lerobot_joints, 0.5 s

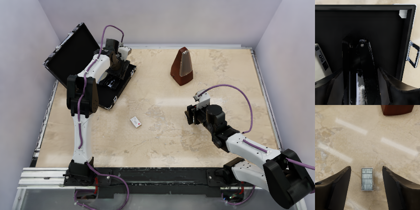R joints 29 63 18 23 2 2, 288 -152 91, 82 41 -41, 45 -89 -1, 56. L joints -9 136 114 -41 2 16, 533 222 30, 43 -11 -90, -41 -91 -9, 52. Camera -157 6 955, 48 0 -88, 0 -100 0
{"right_j1.pos": 28.8, "right_j2.pos": 63.1, "right_j3.pos": 17.8, "right_j4.pos": 22.6, "right_j5.pos": 1.9, "right_j6.pos": 1.6, "right_grip.pos": 64, "left_j1.pos": -9.4, "left_j2.pos": 135.5, "left_j3.pos": 113.8, "left_j4.pos": -41.1, "left_j5.pos": 2.3, "left_j6.pos": 15.8, "left_grip.pos": 60}

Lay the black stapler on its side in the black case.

{"right_j1.pos": 28.7, "right_j2.pos": 64.8, "right_j3.pos": 17.2, "right_j4.pos": 18.8, "right_j5.pos": 1.1, "right_j6.pos": 1.0, "right_grip.pos": 64, "left_j1.pos": -9.4, "left_j2.pos": 135.5, "left_j3.pos": 113.8, "left_j4.pos": -41.1, "left_j5.pos": 2.3, "left_j6.pos": 15.8, "left_grip.pos": 57}
